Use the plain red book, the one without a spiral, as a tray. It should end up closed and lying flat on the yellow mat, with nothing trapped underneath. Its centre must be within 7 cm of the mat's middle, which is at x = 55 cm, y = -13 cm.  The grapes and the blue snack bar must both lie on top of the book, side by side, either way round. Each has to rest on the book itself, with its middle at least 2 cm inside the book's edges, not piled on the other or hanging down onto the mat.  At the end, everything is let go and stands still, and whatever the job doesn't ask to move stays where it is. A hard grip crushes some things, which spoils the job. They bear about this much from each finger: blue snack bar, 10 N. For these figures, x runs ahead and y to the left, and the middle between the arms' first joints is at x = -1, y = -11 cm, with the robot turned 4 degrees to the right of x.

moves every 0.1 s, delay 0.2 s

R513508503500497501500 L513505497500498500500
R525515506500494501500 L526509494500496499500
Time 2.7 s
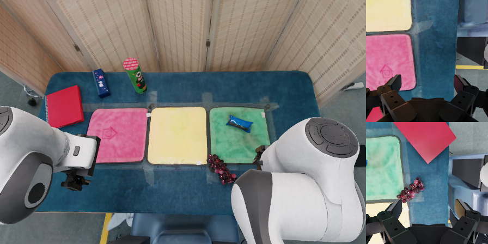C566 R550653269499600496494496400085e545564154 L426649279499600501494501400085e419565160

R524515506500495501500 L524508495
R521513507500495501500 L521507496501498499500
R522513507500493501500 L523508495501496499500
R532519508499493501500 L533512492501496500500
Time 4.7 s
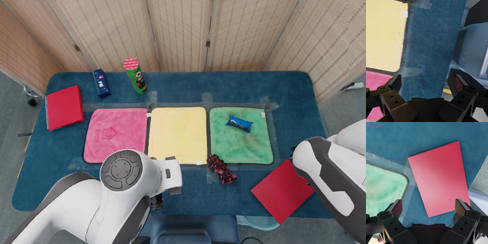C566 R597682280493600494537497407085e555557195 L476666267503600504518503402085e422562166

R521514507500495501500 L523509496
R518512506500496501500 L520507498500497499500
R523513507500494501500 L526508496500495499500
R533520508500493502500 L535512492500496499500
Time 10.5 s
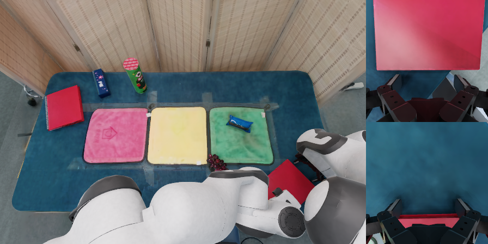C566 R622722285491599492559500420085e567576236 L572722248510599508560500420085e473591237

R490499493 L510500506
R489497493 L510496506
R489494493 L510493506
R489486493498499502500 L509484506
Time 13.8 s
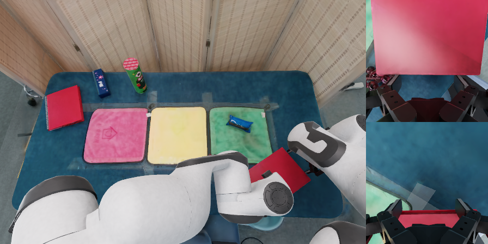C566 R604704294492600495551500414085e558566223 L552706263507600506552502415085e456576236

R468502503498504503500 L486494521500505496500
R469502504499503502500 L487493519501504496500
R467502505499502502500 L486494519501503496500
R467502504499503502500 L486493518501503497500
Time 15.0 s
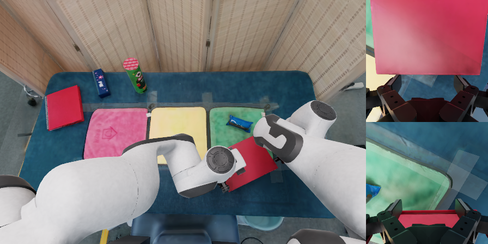C566 R580704306491600496539500408085e551566225 L524706282508600504540500408085e441570236

R467502506498503502500 L488494519501504496500
R469501505499502502500 L490494517501503496500
R467501506499502502500 L488494518501503497500
R467501505499503502500 L488494518501504497500
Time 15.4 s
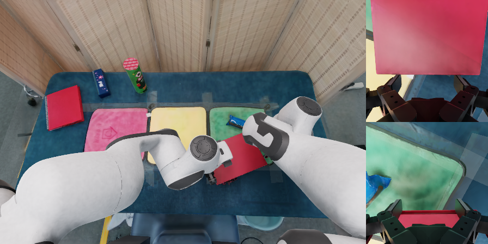C566 R571704310491600497535500406085e549566226 L514706289509600504536500407085e436569237

R469501506499502502500 L490493517501503497500
R466501507499502502500 L488495517501503497500
R467502506498503502500 L488495518501504497500
R469501506499503501500 L490494517501503497500
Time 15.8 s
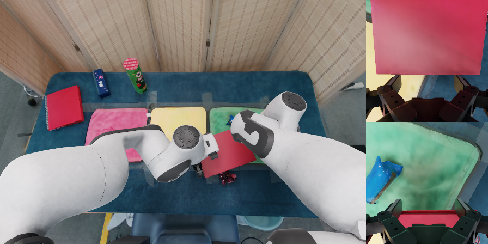C566 R563704314490599497531500405085e546567228 L505706295509600503532500405085e431569237

R466501507499502501500 L488495517501503497500
R467501506499503502500 L489495517501504497500
R469500506499502502500 L491495516501503497500
R467500507499502501500 L489496517501503498500
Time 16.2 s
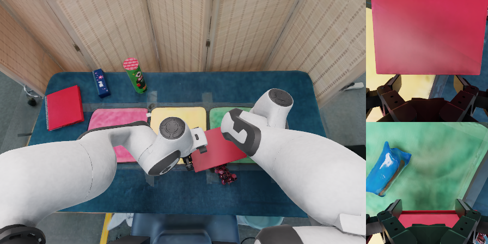C566 R552705319490599498526500403085e544568230 L493705304510599503526500404085e427568238

R467501507499503501500 L489496518500504498500
R469500507499503501500 L490496517500504497500
R467500508499502502500 L489497518500503497500
R467500507499503502500 L489497517501504497500
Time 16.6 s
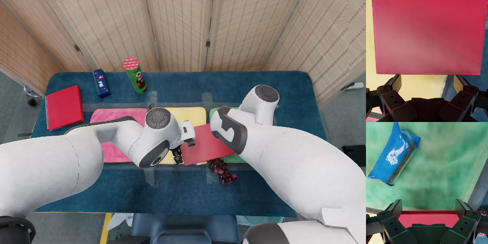C566 R544705323490599498522500402085e541569232 L484705310510600502522500403085e424569238

R469499507499503501500 L491497516501503498500
R467499508499502501500 L489498516500503498500
R467499508499503501500 L490498518500504498500
R470499508500503502500 L492497517501504498500
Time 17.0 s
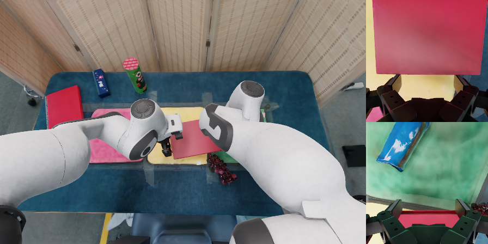C566 R536705326490599498518500402085e538571234 L476705316510599502519500402085e419569240

R467500508500502501500 L489499516501503498500
R466500509499503501500 L489499517501504497500
R468498509500503501500 L491498517500504498500
R470498508500502502500 L493499514500503498500
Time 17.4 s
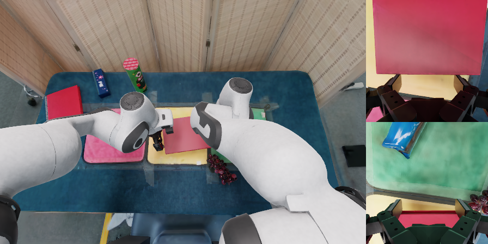C566 R527705330490599499513500401085e536573236 L466705323510599502513501401085e416571241

R474499506500502501500 L497498513500503498500
R473506507 L496505512501503498500
R474513505499501501500 L497513509500502498500
R485517501 L508518504
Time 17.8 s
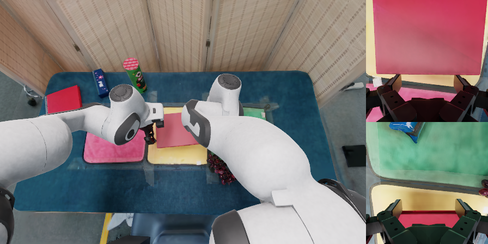C566 R518707334490599499509499400085e533576239 L458706329511599501510500400085e413573245

R489516500 L512516503
R489514500 L512515501
R488514500 L511515501
R488508500 L511510502
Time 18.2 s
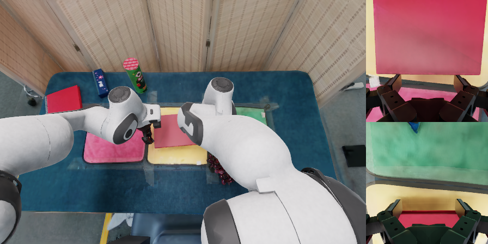C566 R518714334490599498509499400085e531579243 L457713329511599500509499400085e411577248

R488506500 L512507502
R488505500 L511506501
R488507499 L512507501
R489507500 L512507501
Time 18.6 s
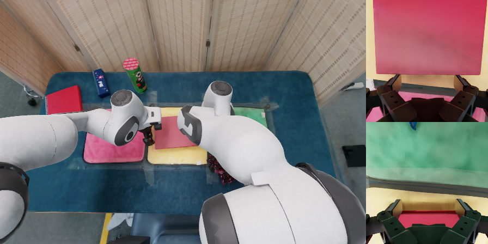C566 R518718334490599498509499400085e530582245 L457717329511599500509499400085e411579251

R489502500 L512503502
R488502500 L511503502
R488503499 L511504501
R488504499 L511505501
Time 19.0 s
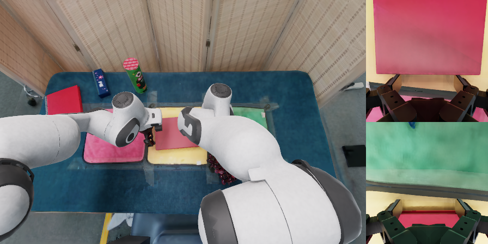C566 R518720334490599498509499400085e530583246 L457720330511599500509499400085e411580252

R489503500 L512503501
R489500500 L512500502
R489500500 L512499501
R488500499 L511500501
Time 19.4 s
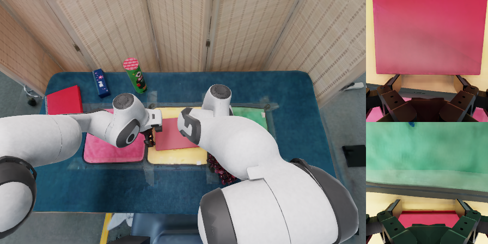C566 R518721334490599498509499400085e530583247 L457721330511599500509499400085e411581253

R488500499 L511499501
R488500499 L511499501
R488500499 L511499501
R488500499 L511499501
R488500499 L511499501
R488500499 L511499501
R488500499 L511499501
R488500499 L511499501
R488500499 L511499501
R488500499 L511499501
R493500500 L507499501
R497500500 L503499500
R503500500 L497499500
R508499501 L492499498
R510494501 L490494498
R509489500 L491488498
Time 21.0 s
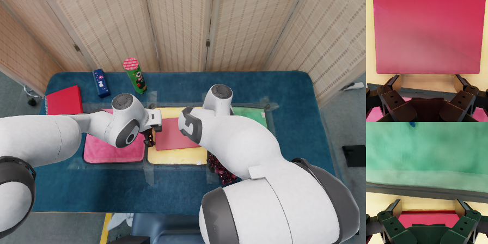C566 R519721335489599498509499400085e531583246 L456721330512599501509500400085e411580252

R504472499 L496472498
R503460499 L497460497
R502449498 L498449498
R501448497 L500448497
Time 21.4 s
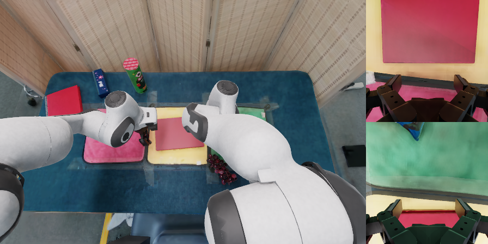C566 R521712336488599499509500400085e533579243 L453711330512599502509501400085e410576247

R500471497 L501471497
R500493498 L500493497
R501507499 L500506498
R501503500 L499502500
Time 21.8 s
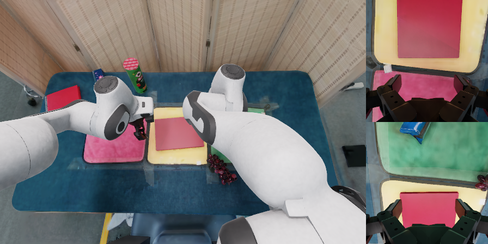C566 R522699335488599498509499400085e535573236 L453698329512599501509500400085e412569238

R500497500 L500498500
L501498499
hold
hold
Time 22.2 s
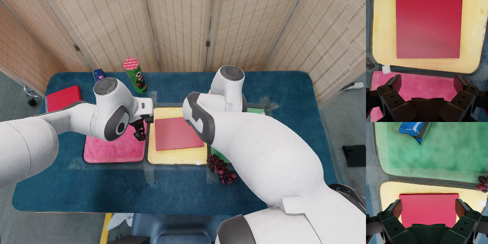C566 R522698335489599498509499400085e535573236 L453698329512599501509500400085e412569238

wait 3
R513496496 L512497493501505501500
R525492492501500499500 L525493486501510501500
R523491492 L524493488501508501500
R521494490 L522497489501507501500
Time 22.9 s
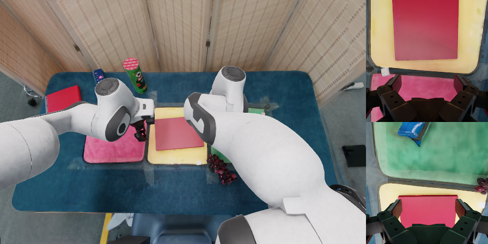C566 R527698334489599499509500400085e536572235 L458697327512599501501501400085e413568237

R523498490499500499500 L522502488501509501500
R534497488 L533503483501512502500
R524495492 L523500490501508501500
R519496491500500499500 L518500492501507501500
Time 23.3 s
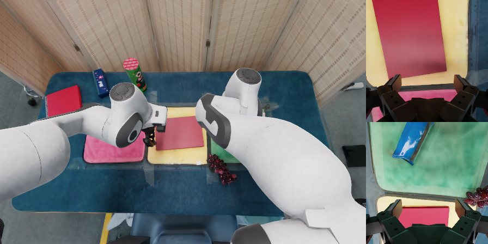C566 R538696330490599499509499400085e539569232 L470696320510599501487502401085e417567235

R523498490 L522502489501509501500
R534497487501500498500 L535503483501511502500
R524496491 L525502489501507501500
R519497491 L518502492501507501500
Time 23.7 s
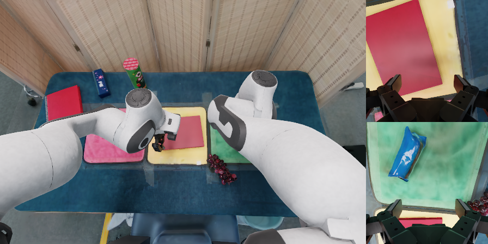C566 R548695326491600499508500400085e542567229 L480696315508600500474503404085e420567235

R523498491500500499500 L522503490501510501500
R535497488500500498500 L535503483501511501500
R524497491 L525501489500507501500
R518497492 L519501493500507501500
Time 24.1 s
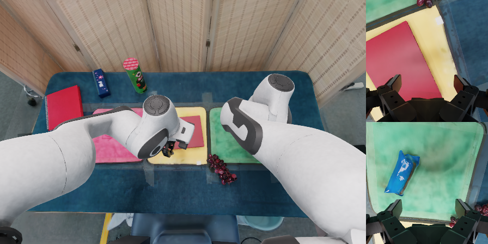C566 R561694322493600499508500400085e545566226 L492697308507600501460503408085e424567236

R523498491500500499500 L523502491500509501500
R535497488 L535503484501511501500
R524497491500499499500 L524501489501507501500
R518497492 L520501493501507501500
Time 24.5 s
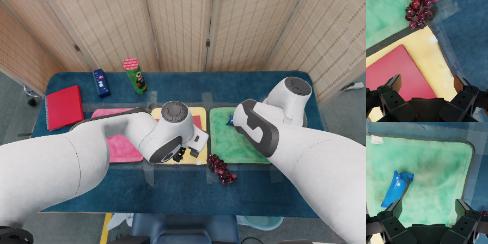C566 R570693319494600500508500400085e548565224 L501698304505600500449503414085e427568237

R522497491499500498500 L523503491500510501500
R534496487 L534503484500511502500
R524497490 L524501489500507501500
R519498492500499499500 L520501493501507501500
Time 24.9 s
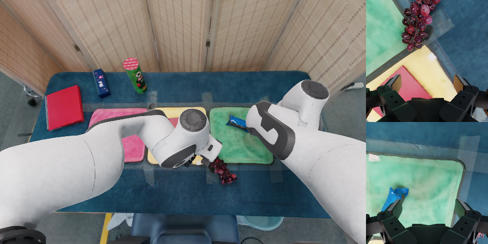C566 R582692315496600499508499400085e550564223 L513698297503600500437502422085e431570239

R522498491 L523503491500510501500
R534496487 L535504484500511502500
R524496490500500499500 L525501490500507501500
R519497492 L520501493500506501500
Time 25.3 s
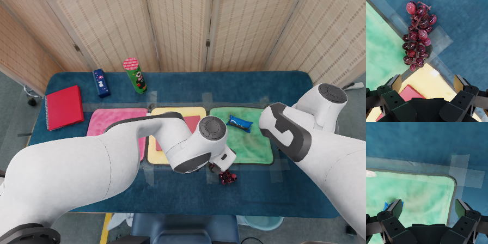C566 R593691311497600499509500400085e553564221 L523699292502600500427501432085e435572242

R521498492 L523503491500509501500
R532498489500500499500 L532503485500511501500
R525498491 L525501489501508501500
R515499495500500499500 L507501500
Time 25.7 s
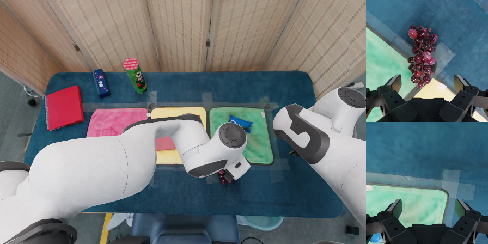C566 R602690307498600500509500400085e554564220 L533699287501600499419500441085e439575243

R513499496 L499502505
R517499494 L500502502
R515499495 L502501500
R509499497500500499500 L502501500
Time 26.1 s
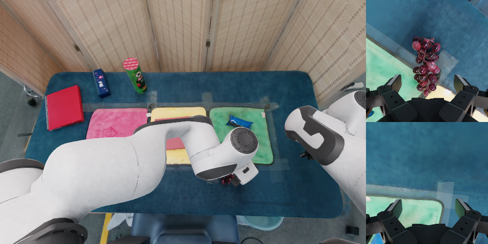C566 R609690305499600500509500400085e556564220 L534699287500600500418500443085e441576244

R507499498 L502501501
R507499497
R507499497
R507499497
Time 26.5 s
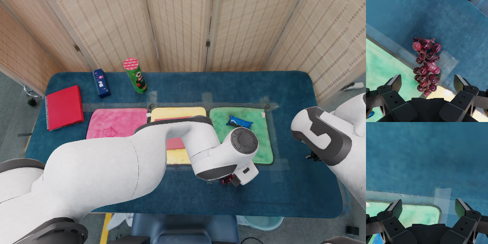C566 R612690304500600500509500400085e557564220 L534699287500600500418500443085e441576244

R507499498
R504500498
hold
hold
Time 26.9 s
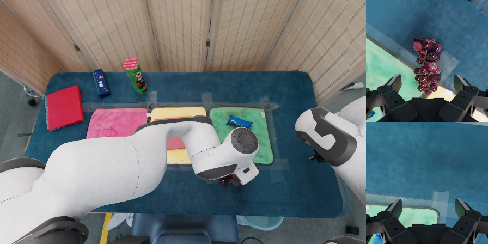C566 R614689303500600500509500400085e558564220 L534699287500600500418500443085e441576245

hold
L504510495
L507520489499501500500
L506532491
L502535499
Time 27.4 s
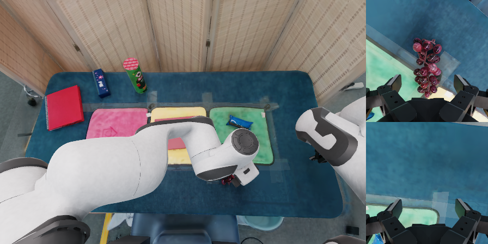C566 R614689303500600500509500400085e558564220 L536703284500600500417500444085e443578246

L499521504
L501514501
L501512500
L500517500501500501460
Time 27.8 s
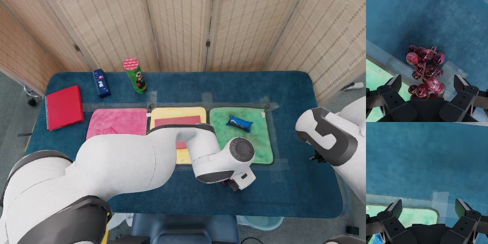C566 R614689303500600500509500400085e558564220 L536714284500600499417500444085e447584251

L500517500500500500460
L501506502500500500460
L500500502500500500460
L500499501500500500467
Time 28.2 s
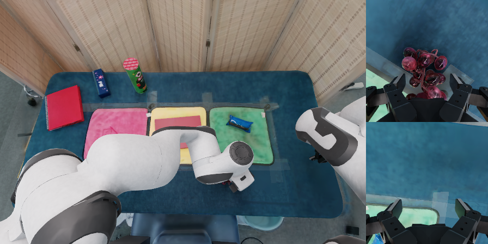C566 R614689303500600500509500400085e558564220 L536720284500600499417500444059e448586252

L499499500500500500475
L499500499500500500481
L499500499500500500481
L499486499500500500481
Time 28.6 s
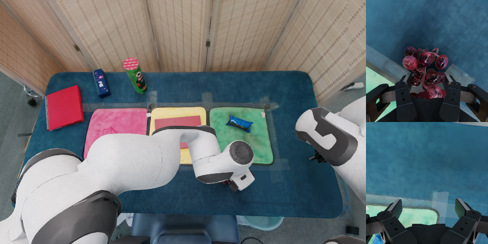C566 R614689303500600500509500400085e558564220 L536719284500600500417500444049e448585251

L499473499
L499455500
L499448500
L499468499
L498491498
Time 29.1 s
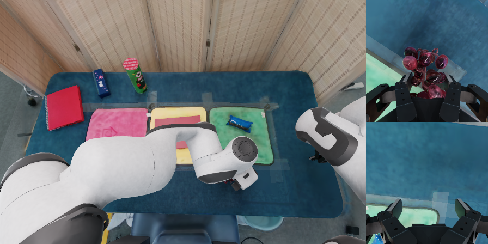C566 R614689303500600500509500400085e558564220 L536702284500600500417500444049e445580247

L499506497
L501502500
L501497502
L501498501
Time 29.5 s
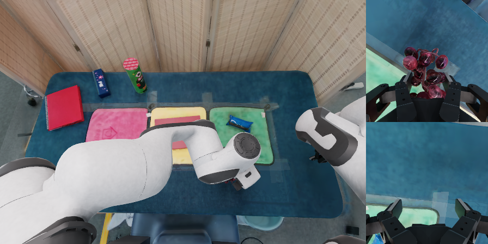C566 R614689303500600500509500400085e558564220 L536702284500600499418500443049e444577245

hold
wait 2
R488502509500503499500 L491491506500503500490
R476504518500506499500 L482482512500506500490
R479504516500505500500 L483483510500504500490
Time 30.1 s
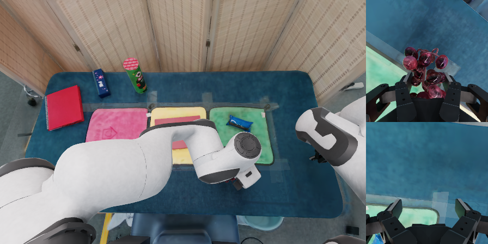C566 R613689304500600500506500400085e557564221 L536701285500600500416500445049e442576244

R482504514500505500500 L482492509499504500490
R482503514500507500500 L480499510499506500490
R469505521500507500500 L471496519499506499490
R478505515500505500500 L480496513500504499490
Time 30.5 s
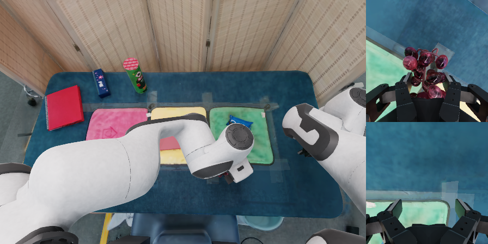C566 R602691312501600500496500400085e555565224 L525696292499600500412499453049e438573242

R485504513500505500500 L484499508500504499490
R481502515501507500500 L481500511500506500490
R468504522500508500500 L470499520500506500490
R478505515500505500500 L479500514499503499490
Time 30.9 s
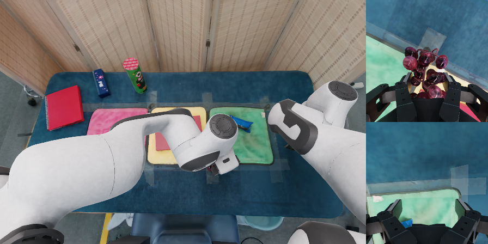C566 R594693317501600500488500401085e553567227 L518696296499600500409499459049e434572241

R485504513500505500500 L484501509499504499490
R482503515500507501500 L481500511500506499490
R469504522500507500500 L470499519500506500490
R478504515500505500500 L479500513500504499490
